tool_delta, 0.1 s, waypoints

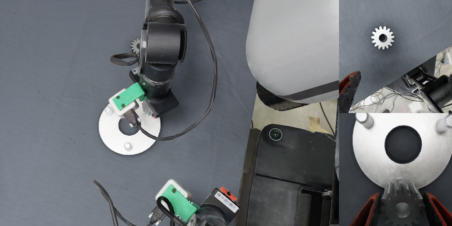R -37 768 282, -15 98 -9, -53 0 85, 42. L 64 705 52, 5 95 30, 64 -26 72, 90. Camera 831, 0 95 32, 100 0 0

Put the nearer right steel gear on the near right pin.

R504498501501501500488
